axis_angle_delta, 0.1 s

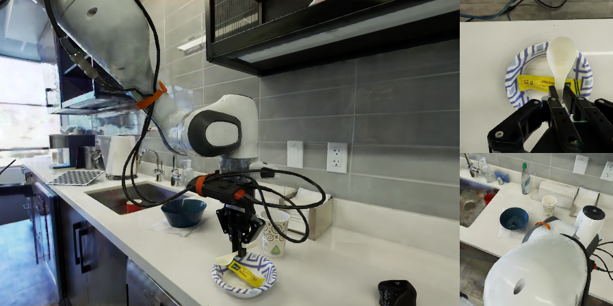R 486 -116 86, 0 -1 -100, 3 100 -1, 11. Camera 107 -435 359, 73 67 -10, 68 -74 0

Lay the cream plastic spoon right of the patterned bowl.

position: 0.5 -4.5 -0.2; rotation: 0.95 0.05 0.31 0.7; gripper: 0.0
